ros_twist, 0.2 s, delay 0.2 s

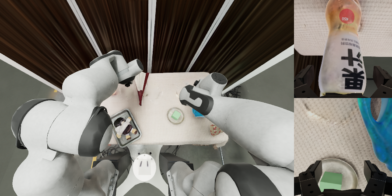R 457 -320 133, 3 3 -100, -43 -90 -4, 60. L 586 274 143, -4 76 -64, -100 -6 0, 85. Camera 182 -19 861, 38 0 -92, 2 -100 1

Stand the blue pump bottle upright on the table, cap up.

right_twist: {linear: {x: 0.091, y: -0.088, z: -0.006}, angular: {x: -0.01, y: -0.01, z: 0.18}}
right_gripper: {position: 0.060}
left_twist: {linear: {x: 0.002, y: -0.093, z: 0.077}, angular: {x: 0.00, y: 0.00, z: 0.00}}
left_gripper: {position: 0.085}
